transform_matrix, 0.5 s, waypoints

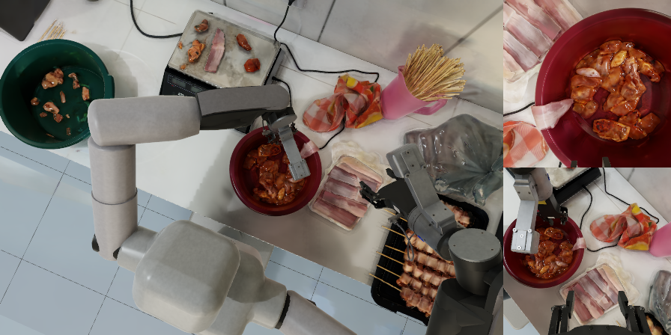R 343 -273 408, 39 35 -85, 73 -68 6, 55. L 412 -54 155, 2 -15 -99, -69 72 -13, 32. Camera 190 -41 1078, 11 4 -99, 38 -93 0
right matrix: 0.554 0.733 0.395 0.343 0.650 -0.677 0.345 -0.273 0.520 0.065 -0.851 0.408; gripper: 0.055
left matrix: -0.727 -0.686 0.023 0.412 -0.681 0.716 -0.155 -0.054 0.090 -0.129 -0.988 0.155; gripper: 0.032

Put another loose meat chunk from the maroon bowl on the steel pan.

right matrix: 0.556 0.732 0.394 0.343 0.649 -0.678 0.345 -0.273 0.520 0.064 -0.852 0.408; gripper: 0.056
left matrix: -0.981 -0.190 -0.023 0.392 -0.189 0.980 -0.059 -0.081 0.034 -0.054 -0.998 0.102; gripper: 0.031
